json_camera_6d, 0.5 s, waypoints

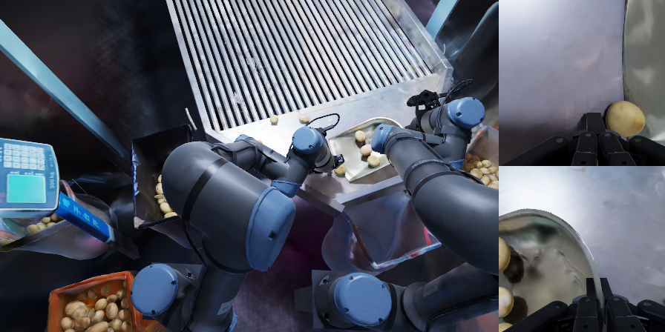R 519 -110 1047, -2 6 100, 98 -17 3, 7. L 280 16 1078, 42 28 86, 88 -35 -32, 1. Camera 1014, 0 -40 -92
{"right": {"position": [0.519, -0.110, 1.047], "rotation": [-0.174, -0.983, 0.053, 0.985, -0.173, 0.028], "gripper": 0.007}, "left": {"position": [0.280, 0.016, 1.078], "rotation": [-0.216, -0.894, 0.393, 0.880, -0.353, -0.317], "gripper": 0.001}}

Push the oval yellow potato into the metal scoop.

{"right": {"position": [0.531, -0.105, 1.045], "rotation": [-0.174, -0.983, 0.053, 0.985, -0.172, 0.027], "gripper": 0.000}, "left": {"position": [0.287, 0.016, 1.080], "rotation": [-0.216, -0.894, 0.392, 0.846, -0.372, -0.383], "gripper": 0.000}}
